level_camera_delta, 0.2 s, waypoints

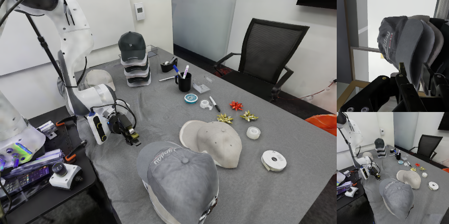R -142 465 376, 64 -16 -75, 6 98 -16, 30. Camera 617, -4 67 74, 100 6 0

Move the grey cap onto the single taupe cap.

R523501492503496496499
